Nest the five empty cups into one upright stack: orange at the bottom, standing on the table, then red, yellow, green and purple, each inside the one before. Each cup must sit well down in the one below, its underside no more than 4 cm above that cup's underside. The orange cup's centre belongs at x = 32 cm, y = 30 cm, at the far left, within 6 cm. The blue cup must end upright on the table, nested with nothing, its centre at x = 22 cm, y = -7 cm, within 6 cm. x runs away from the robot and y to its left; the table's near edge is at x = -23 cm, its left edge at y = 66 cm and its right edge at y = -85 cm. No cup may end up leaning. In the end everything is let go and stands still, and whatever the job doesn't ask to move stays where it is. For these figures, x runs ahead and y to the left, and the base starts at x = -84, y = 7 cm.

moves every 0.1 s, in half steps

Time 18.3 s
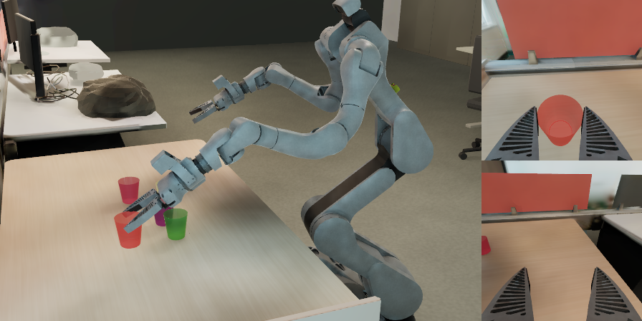C520 R444673848413547483480500598119e592655838 L420677602421558481476499597084e566628643 E500533

L498496498
L498496498
L498496498
L498496498
hold
L498512498e498500502
L494550497e495508507
L497598496e494514515
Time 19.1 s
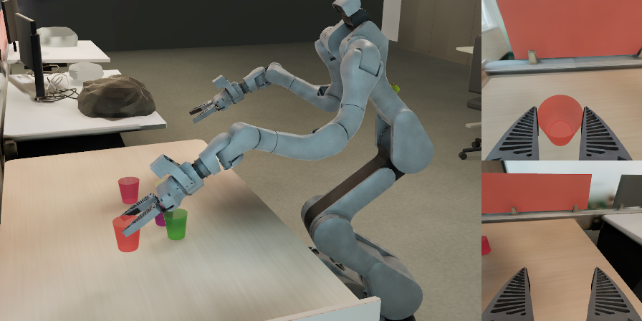C520 R444673848413547483480500598119e592655838 L418682602420557480475500597084e566629643 E500533

L502624500e494518519
L510618503e494518517
L511584505e496514514
L508542503e497506508
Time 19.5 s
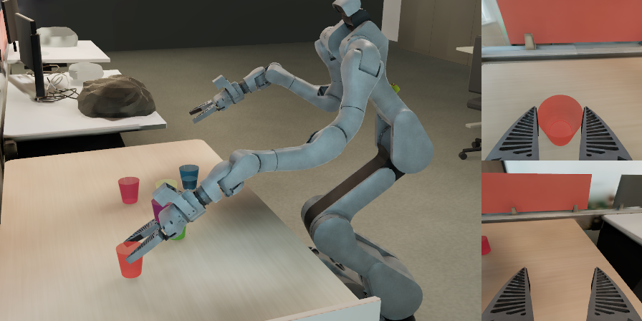C520 R444673848413547483480500598119e592655838 L419700602421557480475499597084e565632646 E500533

L502514502
L502504500
hold
hold
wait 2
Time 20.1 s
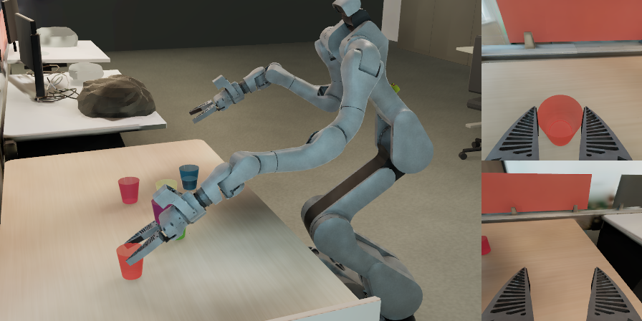C520 R444673848413547483480500598119e592655838 L419701602421557480475499597084e565632646 E500533

L500502500500500498528
L500502500500500498528
L500488500500500498519
L500476500
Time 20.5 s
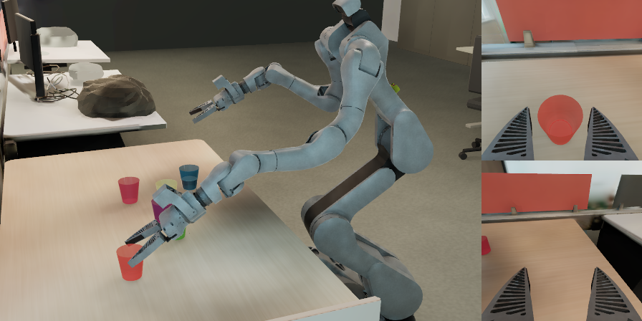C520 R444673848413547483480500598119e592655838 L420701602421559480476500597108e566632646 E500533

L518452504
L535436507
L534444531
L524454551
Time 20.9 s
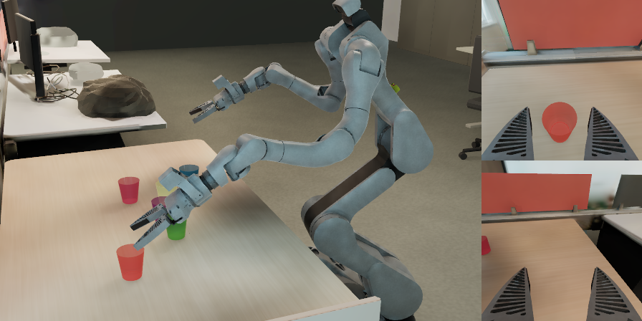C520 R444673848413547483480500598119e592655838 L424688606421558480475500597108e572634645 E500533

L509476541
L504496519
L501502504
hold
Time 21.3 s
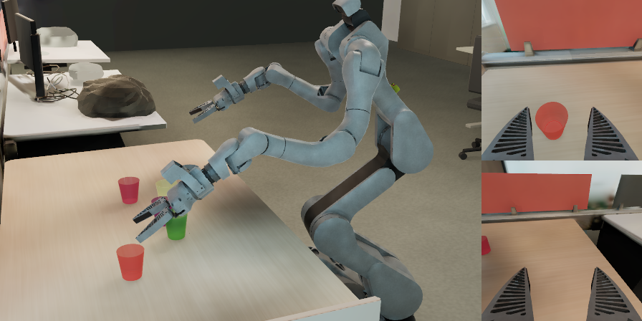C520 R444673848413547483480500598119e592655838 L425687609421558480476500597108e572636646 E500533

hold
L491506527502502500500e493502505
L462518596504510499500e474506517
L426528688504522499500e449510536
L406520768506532499500e427512553
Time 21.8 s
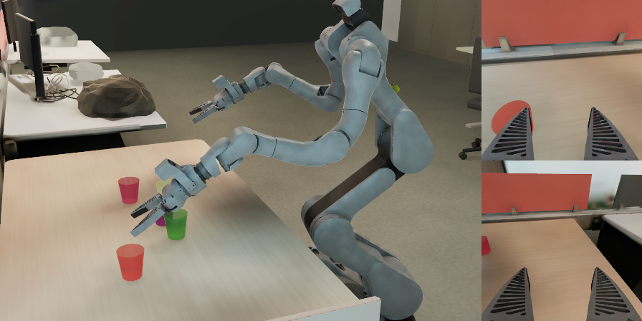C520 R444673848413547483480500598119e592655838 L416693636421561490486499599108e567637651 E500533

L405504823506540501500e417508568
L442488704504524502500e446504544
L455478712501524504500e448498548
L464474778497534506500e436494563
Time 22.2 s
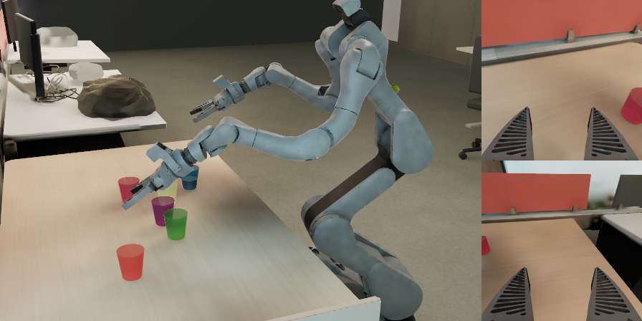C520 R444673848413547483481500598119e592655838 L405694688421561508508498600108e554638661 E500533

L475472706502526504500e454496547
L484460665499520506500e461492541
L497468677495522505500e460490546
L504474654500520504500e469492539
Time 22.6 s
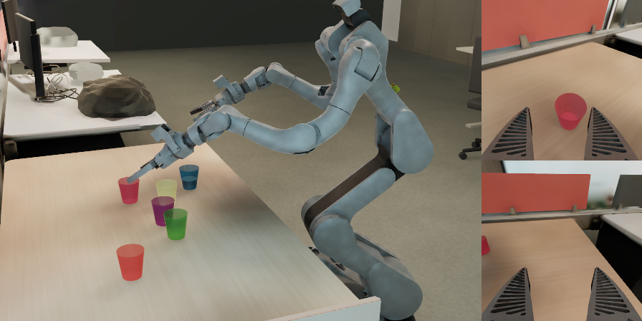C520 R445673849413547483481500598119e592655838 L404690727422559521525499597108e546637671 E500533

L495476558502506504500e486494514
L495486511
L496492502
L496494502
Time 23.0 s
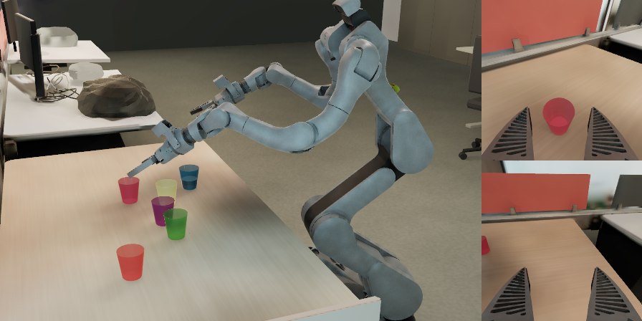C520 R445673849413547483481500598119e592655838 L404688731422558522527499596108e544636672 E500533

L496494502
L496496500
hold
hold
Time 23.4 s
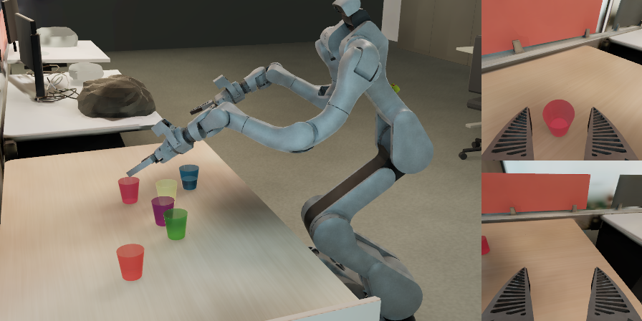C520 R445673849413547483481500598119e592655838 L403687731422558522527499596108e544636673 E500533

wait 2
L496508502e496496503
L481524506e487492510
L467544508e475486521
L459554507e470482529
